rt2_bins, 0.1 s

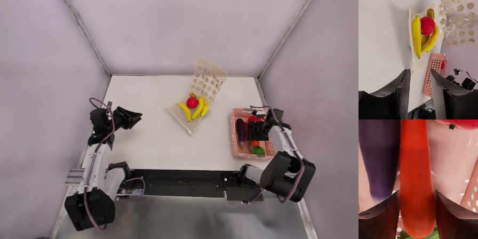R 218 -389 52, 38 -2 -92, 4 -100 4, 42. L 277 245 182, 82 -41 -39, 23 -39 89, 27. Camera -122 16 838, 50 2 -87, 2 -100 -1

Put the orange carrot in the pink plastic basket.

0 128 128 128 128 128 128 143 128 128 128 128 128 128 178
